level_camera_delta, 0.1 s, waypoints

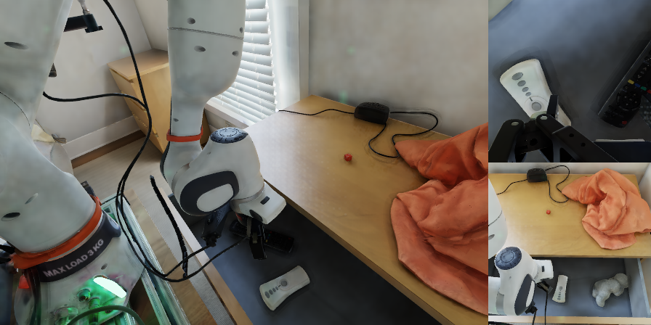R -44 567 365, 6 100 -3, 1 3 100, 83. Camera 432, -10 61 78, 99 16 0

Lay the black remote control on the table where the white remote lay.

R452494566501529497499
